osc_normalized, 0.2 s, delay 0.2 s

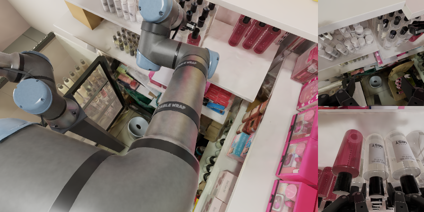R 614 176 151, 65 24 -72, -34 94 0, 44. L 371 365 302, 46 0 -89, 1 -100 1, 88. Camera 189 -182 645, 23 28 -93, 77 -64 0

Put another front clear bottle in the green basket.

[-0.005, -0.001, 0.010, 0.000, 0.008, -0.001, 1.00, 0.000, 0.000, 0.000, 0.000, 0.000, 0.000, -1.00]
